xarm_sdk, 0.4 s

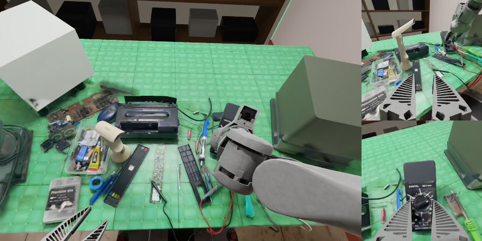R 694 -148 82, 53 -24 -81, -44 -90 -2, 50. L 451 220 119, 76 -46 -45, -52 -85 -1, 45. Camera 416 44 620, 53 -5 -85, -2 -100 5
right.set_servo_cartesian([693.6, -148.3, 81.5, -178.3, -35.9, -27.4])
right.set_gripper_position(353)
left.set_servo_cartesian([451.3, 219.9, 118.6, -179.1, -63.3, -32.2])
left.set_gripper_position(320)

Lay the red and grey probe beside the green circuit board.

right.set_servo_cartesian([686.6, -142.8, 90.0, -177.9, -35.6, -27.6])
right.set_gripper_position(358)
left.set_servo_cartesian([453.5, 212.3, 117.3, -178.8, -62.7, -32.9])
left.set_gripper_position(324)
